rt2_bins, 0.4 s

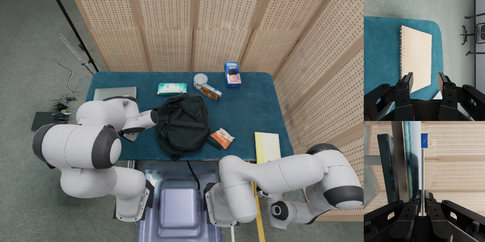R 188 -539 18, 100 -3 0, 0 -2 100, 5. L 306 382 131, -1 80 -60, 13 60 79, 42. Camera -128 -40 1134, 46 3 -89, 5 -100 -1

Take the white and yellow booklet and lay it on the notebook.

0 147 144 166 131 130 153 254 128 128 128 128 128 128 130
